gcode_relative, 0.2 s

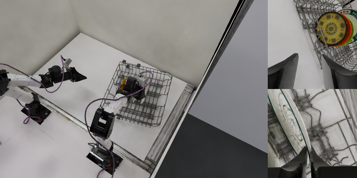R 434 -322 146, 72 -33 -61, -19 -94 29, 5. L 324 107 176, 86 -44 -24, -17 -72 68, 41. Camera -151 -598 1257, 45 28 -85, 53 -85 0

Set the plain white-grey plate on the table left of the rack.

T1 G91 G1 X-4.9 Y-3.7 Z18.9 A0.3 B-2.8 C-0.4 S0.0
T2 G91 G1 X1.7 Y-12.2 Z2.9 A-2.4 B1.6 C-0.3 S40.1
